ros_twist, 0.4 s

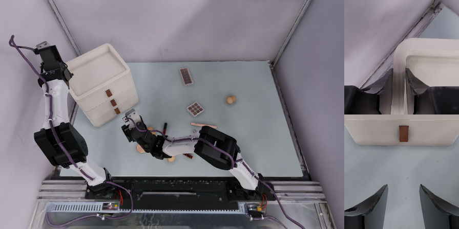R 275 227 88, 75 61 -26, 63 -78 -1, 45. L 430 515 268, 65 55 -52, 65 -76 1, 16. Camera -175 7 949, 51 3 -86, 1 -100 -2

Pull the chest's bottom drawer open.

right_twist: {linear: {x: 0.059, y: 0.055, z: -0.016}, angular: {x: 0.00, y: 0.00, z: -0.02}}
right_gripper: {position: 0.045}
left_twist: {linear: {x: 0.001, y: 0.008, z: 0.001}, angular: {x: 0.00, y: -0.01, z: -0.07}}
left_gripper: {position: 0.044}
